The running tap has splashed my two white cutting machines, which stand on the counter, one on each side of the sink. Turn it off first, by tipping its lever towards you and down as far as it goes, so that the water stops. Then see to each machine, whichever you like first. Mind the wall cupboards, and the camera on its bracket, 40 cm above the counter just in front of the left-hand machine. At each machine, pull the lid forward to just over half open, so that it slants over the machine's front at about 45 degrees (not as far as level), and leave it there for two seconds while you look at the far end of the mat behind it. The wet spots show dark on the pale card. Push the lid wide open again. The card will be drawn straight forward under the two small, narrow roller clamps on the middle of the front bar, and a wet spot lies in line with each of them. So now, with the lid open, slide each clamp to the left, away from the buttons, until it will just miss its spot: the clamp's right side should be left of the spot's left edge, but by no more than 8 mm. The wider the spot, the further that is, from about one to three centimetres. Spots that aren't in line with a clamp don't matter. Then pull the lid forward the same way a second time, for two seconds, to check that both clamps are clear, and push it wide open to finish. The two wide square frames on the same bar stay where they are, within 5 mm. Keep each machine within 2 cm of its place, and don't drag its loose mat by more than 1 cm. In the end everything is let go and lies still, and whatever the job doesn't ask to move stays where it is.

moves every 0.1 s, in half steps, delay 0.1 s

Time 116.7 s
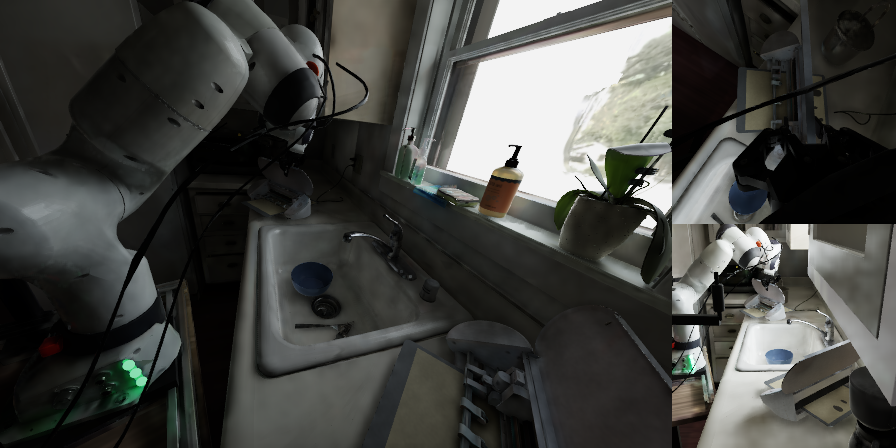C525 R452564498476588542565483574046e468486355

R462508439485498508500
R469500449488498505500
R477492458491498503500
R480490461493498502500
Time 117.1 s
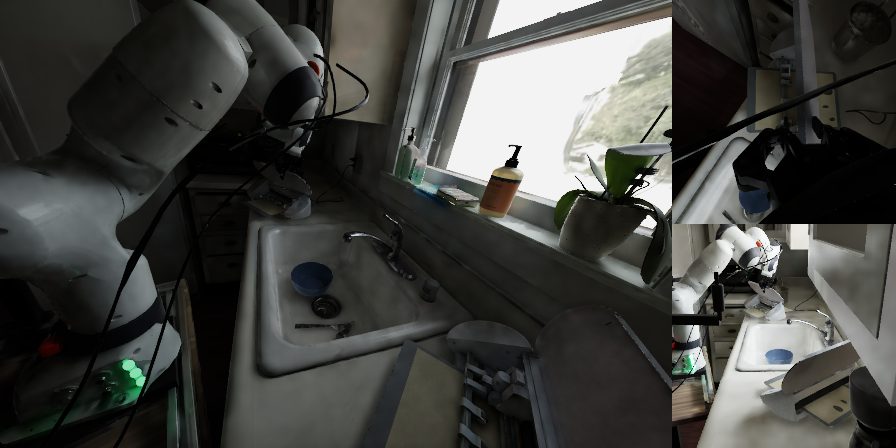C525 R450566495474588539566487574046e469485354

R480488463493498502500
R482488463493498502500
R484488468494498500500
R490490476
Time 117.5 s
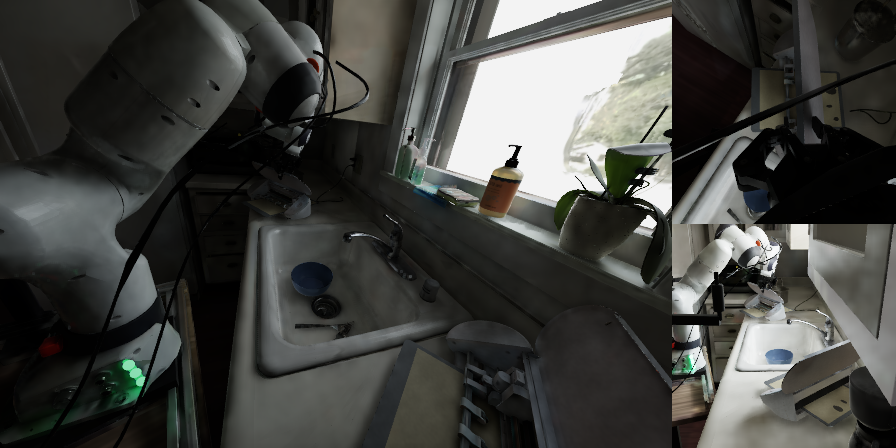C525 R448566493473589537566489574046e468484352

R495494488
R499498496
hold
R503500505
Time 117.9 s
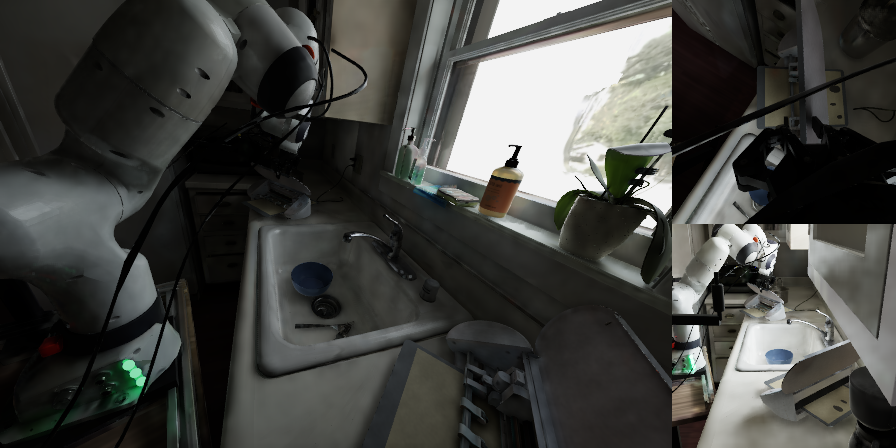C525 R447565490474590535566490575046e467481351

R504500507
R504500507
R502500507
R502500509
R500500508
